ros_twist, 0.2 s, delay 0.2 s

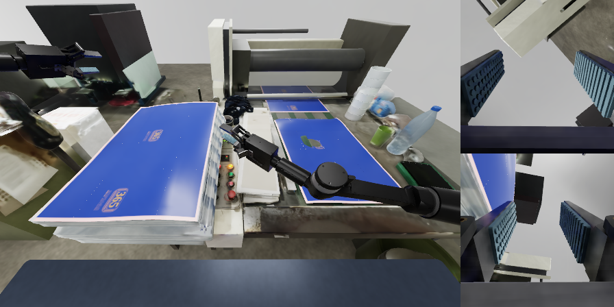R 574 21 299, 68 73 2, -14 11 98, 42. L 819 542 467, 88 -41 -23, 10 64 -76, 66. Base. Camera 110 1 647, 71 0 -70, 0 -100 -1

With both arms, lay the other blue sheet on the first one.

right_twist: {linear: {x: 0.000, y: 0.000, z: 0.000}, angular: {x: 0.00, y: 0.00, z: 0.00}}
right_gripper: {position: 0.043}
left_twist: {linear: {x: 0.000, y: 0.000, z: 0.000}, angular: {x: 0.00, y: 0.00, z: 0.00}}
left_gripper: {position: 0.067}
cmd_vel: {linear: {x: 0.007, y: 0.049}, angular: {z: -0.01}}
